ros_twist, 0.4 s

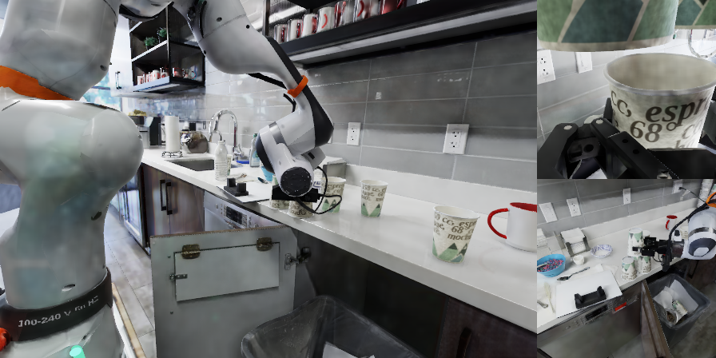R 645 190 180, 70 72 1, -72 69 4, 75. Camera 4 -441 297, 63 75 -21, 77 -64 3

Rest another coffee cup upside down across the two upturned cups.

twist: {linear: {x: 0.001, y: 0.000, z: 0.000}, angular: {x: 0.00, y: 0.00, z: -0.01}}
gripper: {position: 0.074}
